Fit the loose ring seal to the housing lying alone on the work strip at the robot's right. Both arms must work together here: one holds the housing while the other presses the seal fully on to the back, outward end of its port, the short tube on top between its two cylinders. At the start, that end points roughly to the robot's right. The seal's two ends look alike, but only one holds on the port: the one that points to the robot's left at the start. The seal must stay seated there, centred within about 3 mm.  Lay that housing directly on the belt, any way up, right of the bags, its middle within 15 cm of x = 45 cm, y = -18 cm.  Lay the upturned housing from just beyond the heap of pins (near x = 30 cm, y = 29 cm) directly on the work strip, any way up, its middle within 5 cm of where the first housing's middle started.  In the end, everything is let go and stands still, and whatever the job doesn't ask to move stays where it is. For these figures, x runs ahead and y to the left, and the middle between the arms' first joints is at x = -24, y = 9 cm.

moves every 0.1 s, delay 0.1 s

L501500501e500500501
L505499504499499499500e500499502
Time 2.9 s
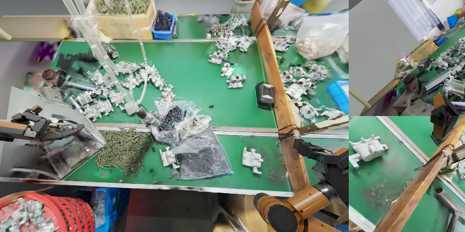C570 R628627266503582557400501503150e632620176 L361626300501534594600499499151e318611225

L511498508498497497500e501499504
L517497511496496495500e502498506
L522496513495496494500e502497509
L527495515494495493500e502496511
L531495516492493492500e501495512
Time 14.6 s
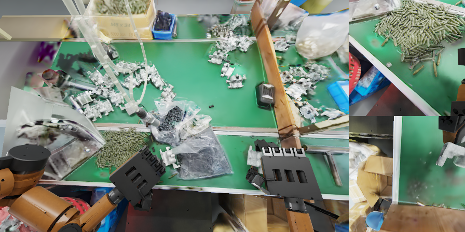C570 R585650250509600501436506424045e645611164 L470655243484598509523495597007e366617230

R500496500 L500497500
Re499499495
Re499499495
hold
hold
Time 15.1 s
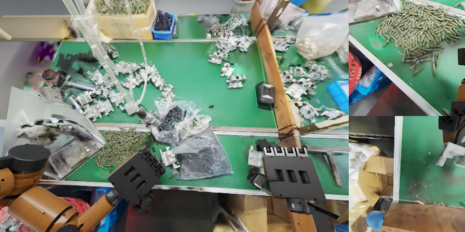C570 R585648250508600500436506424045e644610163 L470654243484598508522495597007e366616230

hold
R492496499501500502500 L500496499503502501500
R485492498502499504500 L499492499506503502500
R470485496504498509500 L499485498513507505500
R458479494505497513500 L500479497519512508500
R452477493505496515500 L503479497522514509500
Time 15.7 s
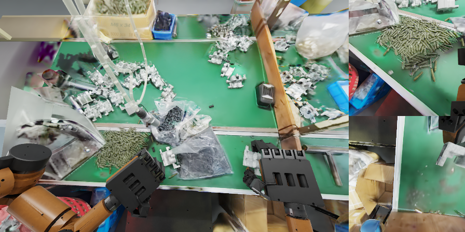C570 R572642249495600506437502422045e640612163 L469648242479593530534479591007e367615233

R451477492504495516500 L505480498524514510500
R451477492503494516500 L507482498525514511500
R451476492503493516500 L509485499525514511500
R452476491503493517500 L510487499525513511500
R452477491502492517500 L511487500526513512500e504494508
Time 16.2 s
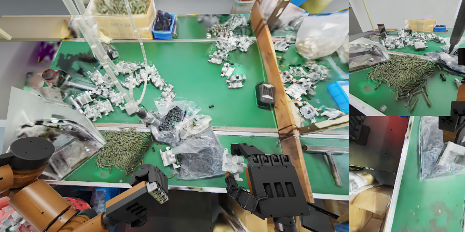C570 R546629245463592511448490415045e631617166 L473639242477562575562450560007e370611239

R452477491501491516500 L512488500526514512500e502494509
R452477491501491516500 L511490500525513512500
R453477491501491516500 L512490500525512513500
R453477491501490516500 L513491500525512513500
R452478491500489516500 L514492500525513512500
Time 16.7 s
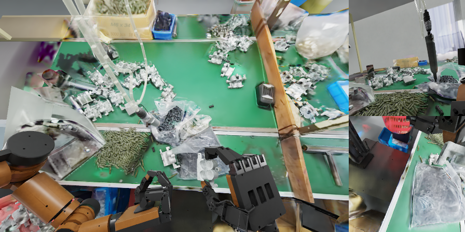C570 R522618242437578505467479408045e623620172 L479633241488518598583447519007e373607245

R452479491500489516500 L514492500526513512500
R452480493500488516500 L514492501526513512500
R451481494500488515500e479506536 L515494501525513512500
R450485494499488514500e474504539 L514496501522511510500e502488511
R447487494499487513500 L513497501519509508500e501491508
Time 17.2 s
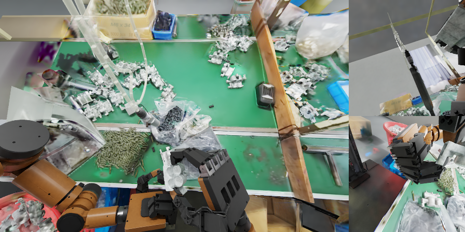C570 R495608238417555488495473404045e613623185 L487629241515469594591468475007e377598253

R455498496499490510500 L508499502513506505500
R463508496498494508500 L505500501507503503500
R479519496499497504500 L503500501503501501500
R493527497e496498514
R499524498e499498513
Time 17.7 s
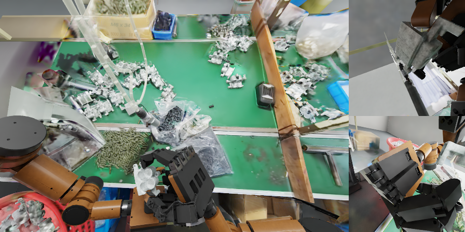C570 R476613236412541476512471405045e603623197 L490629241524454586591479463007e378595256

R500517498
R500510499
R500503500
hold
hold
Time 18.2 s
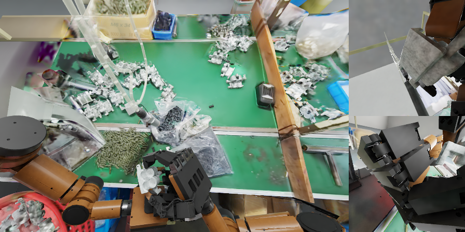C570 R476618236412542476512471405045e603623199 L490629241524454586591479463007e378595256

L499499499501501500500
L499498499
L499498500501501499500
L499498500502501498500
L498498500
L498499500501501499500
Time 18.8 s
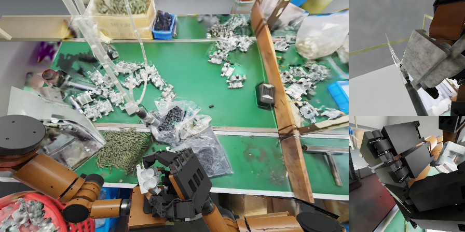C570 R476618236412542476512471405045e603623199 L490627241525452584590478461007e377595256

L499499500
L499498500
L499498500
L499498500
hold
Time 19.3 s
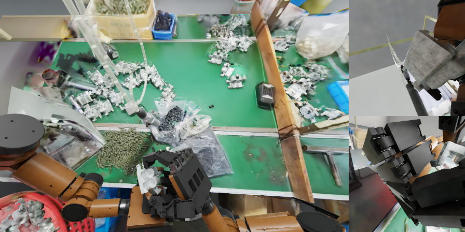C570 R476618236412542476512471405045e603623199 L489626241525451583589478460007e377594257

L499499500
L499498499
hold
L499499500
L499498500e495502499
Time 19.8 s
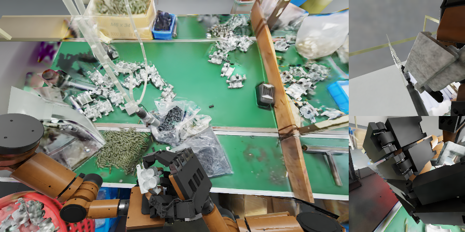C570 R476618236412542476513471405045e603623199 L489626241525451583589478460007e377594257

Le495502499
L499499500
L499498499
L499498500
L499498500
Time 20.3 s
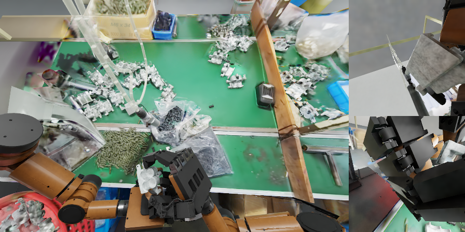C570 R476618236412542476513471405045e603623199 L488625241525451583589478460007e375595257

hold
L500499500
L499498500
L499498500
L499498500
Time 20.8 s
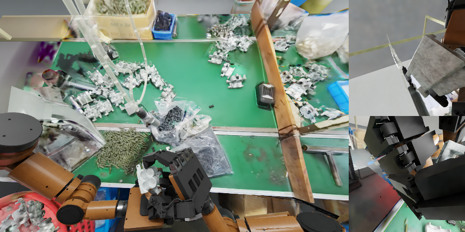C570 R476618236412541476513471405045e603623199 L488624241525451583589478460007e375594257

L499498499
hold
L500499500
L499498500
L499498499
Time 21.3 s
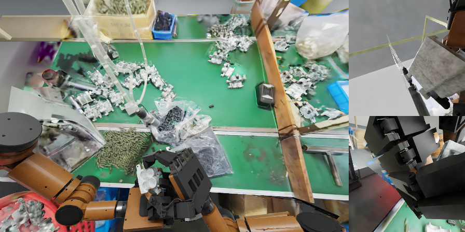C570 R476618236412541476513471405045e603623199 L488623240525451583589478460007e375594257

L500498499
hold
hold
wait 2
L499500500500501500511
L499500501500500500511
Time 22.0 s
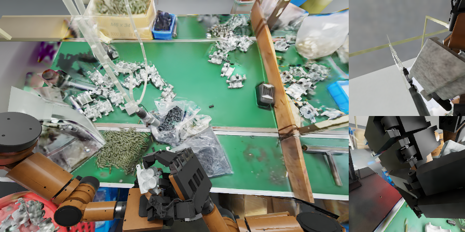C570 R476618236412541476513471405045e603623199 L488623240525451583589478460011e375594258

L499501501501500500512
L499502501500500500509
L499503502
L500505502
L502507502
